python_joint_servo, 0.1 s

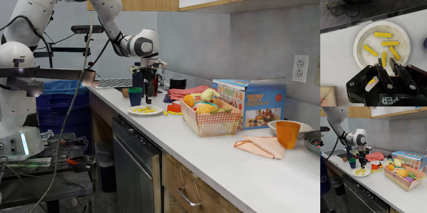R joints 9 25 15 -112 -8 136 37, 564 245 60, -3 1 -100, 15 99 1, 27. Camera 90 -1118 372, 36 91 -23, 93 -37 0
arm.servo_j([0.148, 0.445, 0.265, -1.948, -0.145, 2.366, 0.640])
arm.gripper.move(0.027)

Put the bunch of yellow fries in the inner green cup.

arm.servo_j([0.167, 0.484, 0.249, -1.909, -0.171, 2.380, 0.667])
